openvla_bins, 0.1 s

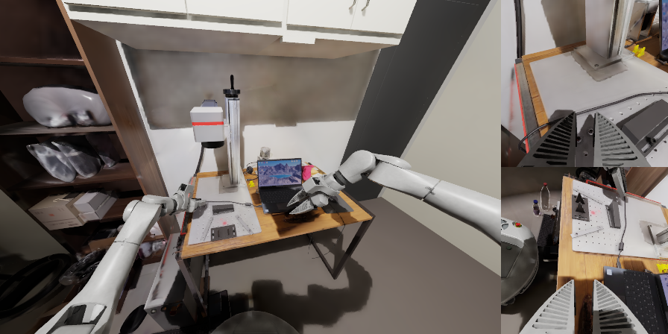R 190 192 661, -55 61 57, -16 -75 65, 27. L -282 197 833, 21 16 97, 95 20 -24, 27. Base. Camera 656, 0 -87 -50

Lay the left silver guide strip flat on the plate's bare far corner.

128 128 128 128 128 128 58 129 128 126 138 123 121 59 128 128 128
